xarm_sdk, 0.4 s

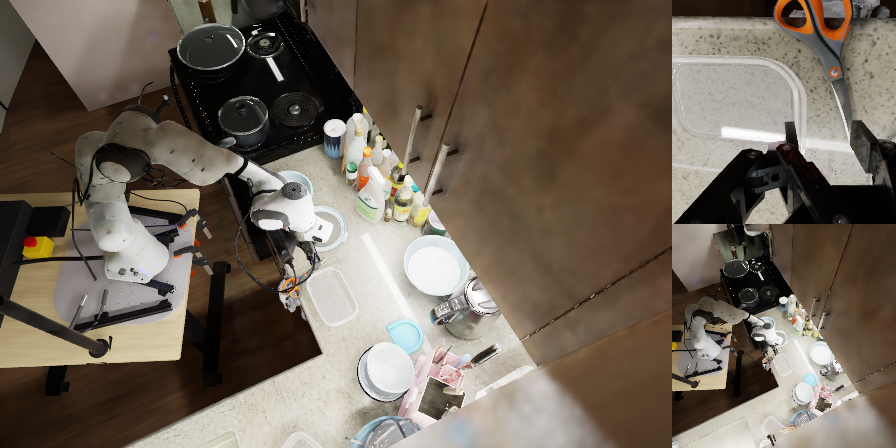R 592 -111 108, 8 -22 -97, -37 90 -23, 45. Camera 629 -678 1432, 3 47 -88, 100 -7 0
arm.set_servo_cartesian([591.8, -111.0, 108.4, -166.7, -0.3, -158.0])
arm.set_gripper_position(435)

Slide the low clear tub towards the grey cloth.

arm.set_servo_cartesian([609.2, -111.6, 107.9, -165.8, -0.4, -157.4])
arm.set_gripper_position(436)
